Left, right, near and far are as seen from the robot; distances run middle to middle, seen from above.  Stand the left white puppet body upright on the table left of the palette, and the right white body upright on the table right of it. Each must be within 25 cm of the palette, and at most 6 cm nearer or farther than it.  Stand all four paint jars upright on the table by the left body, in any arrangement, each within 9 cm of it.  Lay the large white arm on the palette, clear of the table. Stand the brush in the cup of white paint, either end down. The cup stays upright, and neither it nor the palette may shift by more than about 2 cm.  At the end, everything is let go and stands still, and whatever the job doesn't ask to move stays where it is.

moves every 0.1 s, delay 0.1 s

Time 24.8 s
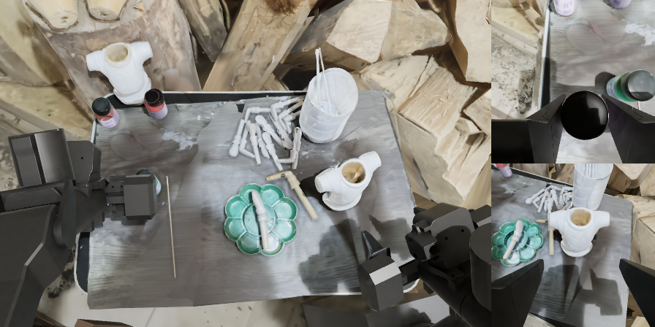C571 R549633275472570566592500540077 L446656291494589544599501513031

L500518498500496500490
L500516500
L500508500
L501503500
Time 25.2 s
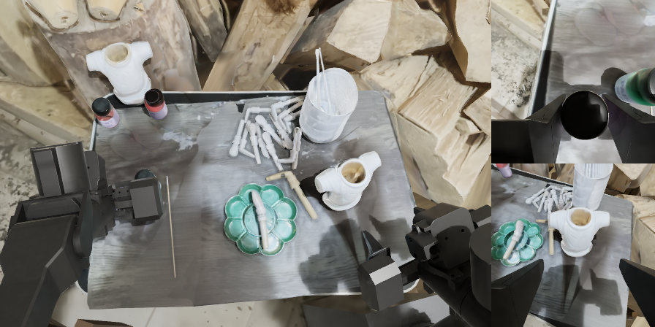C571 R549633275472570566592500540077 L445662290492589544599501516031

hold
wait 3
L500500499500500500516
L499499500500500500516
L500500500500500500515
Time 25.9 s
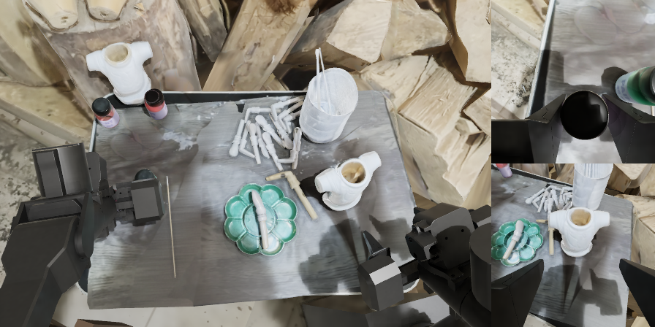C571 R549633275472570565592500540077 L446662290492589544599501516048

hold
hold
hold
hold
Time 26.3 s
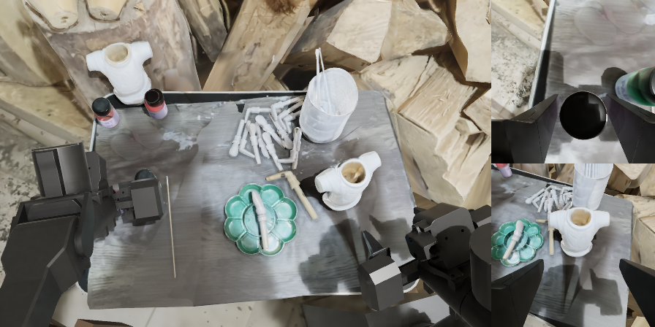C571 R549633275472570565592500540077 L445662291492589544599501516046

hold
L500491498
L501481496
L501465495
L501455493
L505448496501499500500
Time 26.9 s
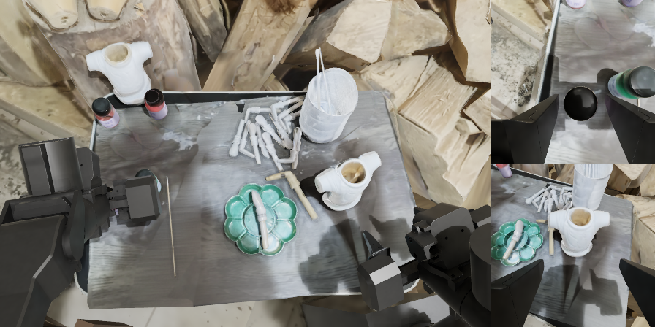C571 R549633275472570565592500540077 L446649289492589544599501516046

L509446501501498501500
L517457516501496501500
L521468528502494501500
L529484541504491501500
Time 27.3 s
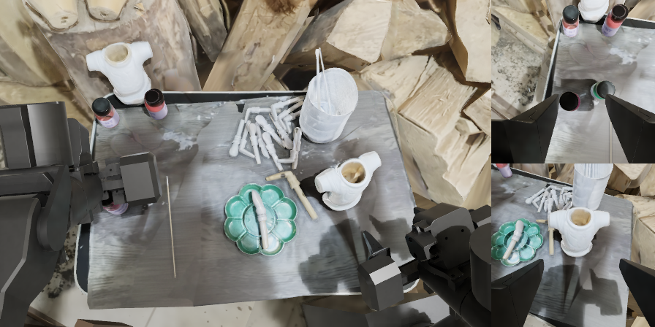C571 R549633275472570565592500540077 L453631296488588546598502522046

L532493548505489501500
L531506550505489500500
L528514548505489500500
L519530536504492501500
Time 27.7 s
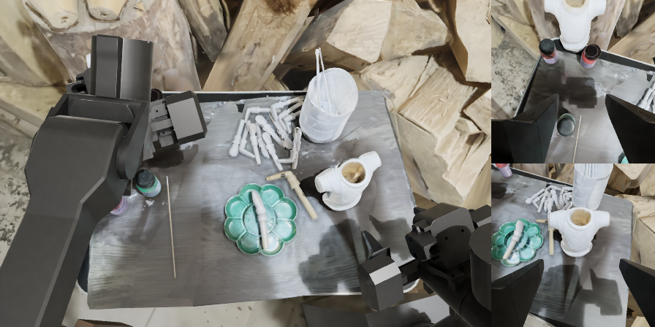C571 R549633275472570565592500540077 L464634313481585549594501535046

L512539526503494500500
L503536514501497500500
L500528507
L500514502
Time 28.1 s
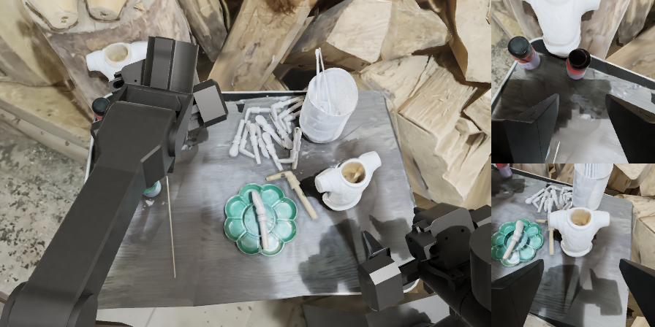C571 R549633275472570565592500540077 L467647320478584550592500540046

L500505501
hold
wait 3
L497504507499499499509
L494511514497498499509
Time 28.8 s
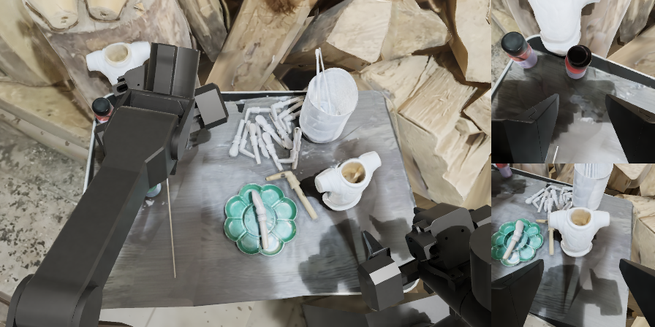C571 R549633275472570565592500540077 L467649321478584550592500540049

L490518523495496498506
L488523528494495497500
L489520525495496497500
L491517519496498498500
